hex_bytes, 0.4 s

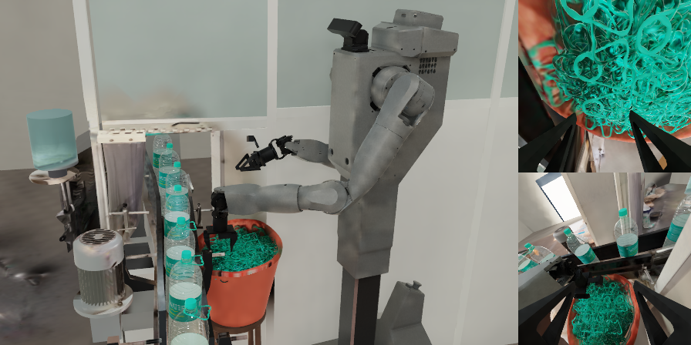R -75 701 1974, -88 35 -32, -22 30 93, 89. L -149 968 1782, -1 100 -2, 98 1 18, 79. Camera 1040, 0 34 94, 100 0 0

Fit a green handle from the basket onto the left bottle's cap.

80080080080080080002D80D81889E7F6814834200
